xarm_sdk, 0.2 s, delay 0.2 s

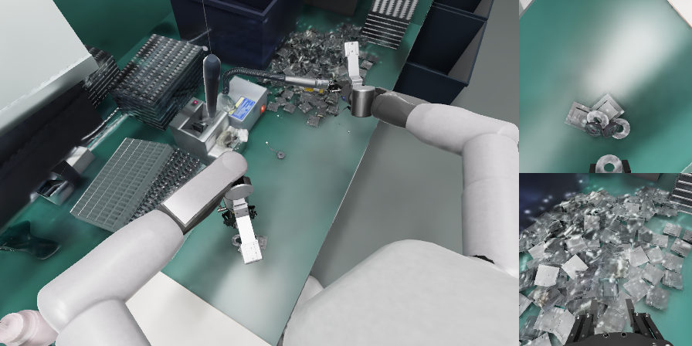R 613 -583 86, 70 -42 -58, -51 -86 0, 34. L 387 -33 64, -1 0 -100, 32 95 0, 32. Camera 123 88 879, 39 -27 -88, -57 -82 0
right.set_servo_cartesian([612.7, -582.6, 85.5, 179.8, -54.3, -30.6])
right.set_gripper_position(408)
left.set_servo_cartesian([387.2, -33.2, 64.4, -179.7, -0.3, 161.2])
left.set_gripper_position(391)

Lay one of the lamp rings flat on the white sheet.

right.set_servo_cartesian([612.8, -582.4, 85.5, 179.9, -54.3, -30.6])
right.set_gripper_position(417)
left.set_servo_cartesian([380.7, 29.9, 65.7, -179.6, 0.2, 168.1])
left.set_gripper_position(259)
